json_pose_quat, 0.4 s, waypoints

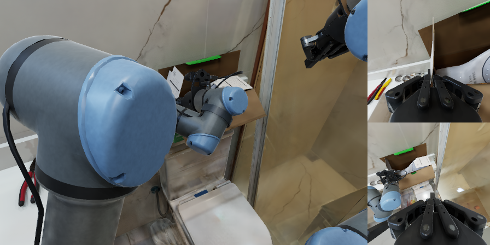R 371 -359 434, 49 2 -87, 0 -100 -3, 0. L 567 -29 187, 70 50 -51, 37 -86 -35, 6. Camera -123 -1 708, 74 -7 -67, -10 -100 0
{"right": {"position": [0.371, -0.359, 0.434], "rotation": [0.012, -0.967, 0.005, -0.253], "gripper": 0.000}, "left": {"position": [0.567, -0.029, 0.187], "rotation": [0.245, -0.863, -0.089, -0.432], "gripper": 0.006}}

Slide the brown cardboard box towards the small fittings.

{"left": {"position": [0.564, 0.005, 0.189], "rotation": [0.242, -0.862, -0.082, -0.438], "gripper": 0.000}}
